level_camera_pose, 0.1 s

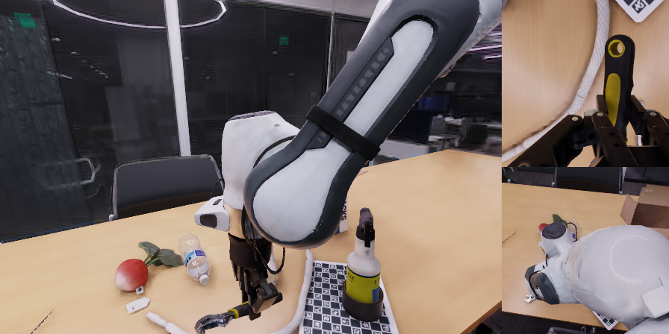R -5 375 353, -1 100 2, 46 2 -89, 27. Camera 501, -1 29 96, 100 2 0
R499594338499600502546502411027

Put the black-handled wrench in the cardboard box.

R507581351500600502546502411000
